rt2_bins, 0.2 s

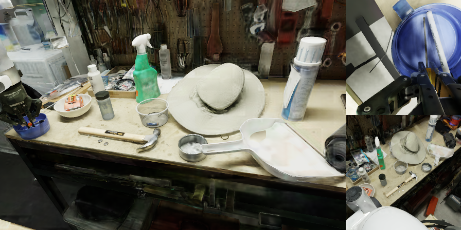R 386 60 43, 3 5 -100, 87 -49 0, 11. Camera -16 -611 441, 78 28 -56, 28 -96 -8

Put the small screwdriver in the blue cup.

0 128 128 128 128 128 128 254
